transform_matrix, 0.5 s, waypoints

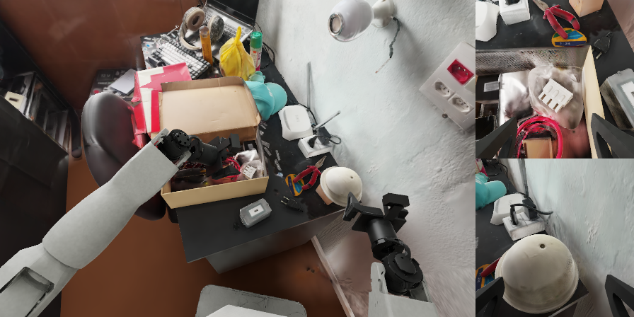R 444 -240 179, 93 2 -36, 1 -100 -3, 89. L 502 141 159, 26 -68 -68, -95 -29 -7, 65. Base. Head 10 59. Camera 150 70 790, 50 9 -86, 17 -98 0
right matrix: 0.361 0.012 0.933 0.444 -0.021 -1.000 0.021 -0.240 0.932 -0.027 -0.360 0.179; gripper: 0.089
left matrix: 0.154 -0.954 0.259 0.502 -0.670 -0.293 -0.682 0.141 0.726 -0.068 -0.684 0.159; gripper: 0.065
base: 0.000 0.000 0.000
head: 0.177 1.031

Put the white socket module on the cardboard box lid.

left matrix: -0.069 -0.996 -0.064 0.519 -0.758 0.094 -0.646 0.123 0.649 0.004 -0.761 0.144
